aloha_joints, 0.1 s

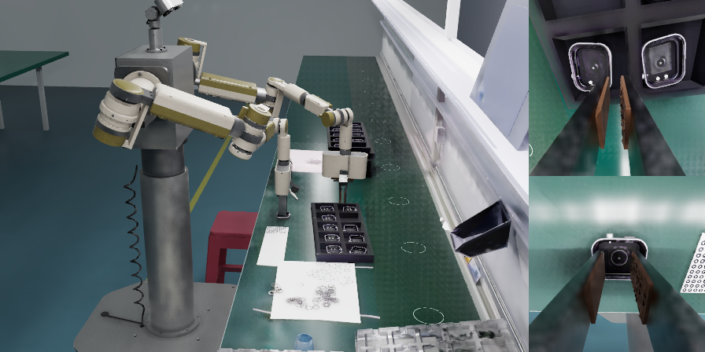R joints -25 112 -59 -115 -85 -99, 380 115 30, 0 1 -100, 0 -100 -1, 23. L joints 14 79 -62 -79 82 42, 585 179 54, 0 0 -100, -100 6 0, 9. Camera 516 -1839 869, -10 93 -34, 99 10 0
[0.242, 1.374, -1.080, -1.385, 1.424, 0.732, 0.10, -0.445, 1.950, -1.030, -2.005, -1.486, -1.721, 0.28]

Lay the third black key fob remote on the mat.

[0.242, 1.374, -1.080, -1.385, 1.424, 0.732, 0.10, -0.411, 1.948, -1.049, -1.975, -1.502, -1.704, 0.26]
